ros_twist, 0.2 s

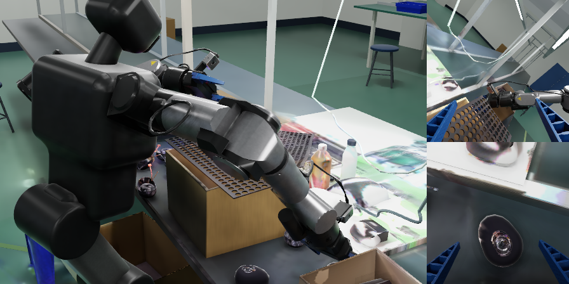R 315 -535 70, 59 0 -81, 0 -100 0, 100. L 393 -87 414, 14 -99 0, -71 -10 70, 100. Camera -689 -1035 844, 68 63 -38, 68 -73 0

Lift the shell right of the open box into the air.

right_twist: {linear: {x: -0.009, y: 0.000, z: 0.024}, angular: {x: 0.00, y: 0.00, z: 0.00}}
right_gripper: {position: 0.101}
left_twist: {linear: {x: 0.000, y: 0.000, z: 0.000}, angular: {x: 0.00, y: 0.00, z: 0.00}}
left_gripper: {position: 0.101}
